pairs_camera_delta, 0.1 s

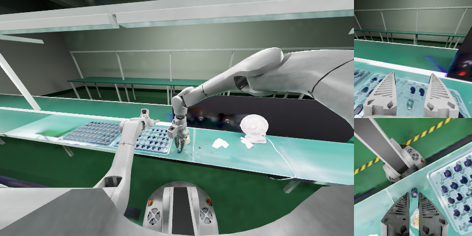R 20 203 702, 1 87 49, -77 -31 55, 32. L -219 26 877, -1 -4 100, 100 -2 1, 119. Base. Camera 570, 0 -87 -50

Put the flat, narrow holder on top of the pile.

R: position x=+13 y=-11 z=-2 rotation rx=+0.2 ry=+0.7 rz=+0.9 grip=-1 | base forward=+0 left=+0 turn_left=+0.0
